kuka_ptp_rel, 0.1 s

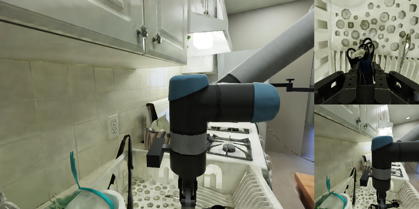R joints -176 -68 105 -127 -90 5, 557 179 86, -1 0 -100, -1 -100 0, 22. Camera 567 486 380, 17 -97 -15, -99 -17 -2

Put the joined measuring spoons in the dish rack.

PTP_REL {A1 0.00, A2 0.11, A3 0.00, A4 -0.13, A5 0.00, A6 0.00}
GRIP(0.0)
